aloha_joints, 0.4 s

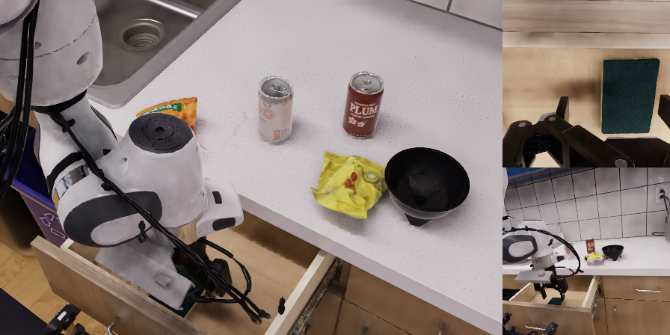R joints 8 21 -3 -157 35 179 -36, 368 -18 109, 2 0 -100, -7 100 0, 87. Camera 17 -383 953, 54 38 -75, 57 -82 0
[0.142, 0.367, -0.047, -2.740, 0.615, 3.124, -0.622, 1.00]

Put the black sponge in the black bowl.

[0.336, 0.422, -0.169, -2.621, 0.560, 3.019, -0.478, 1.00]
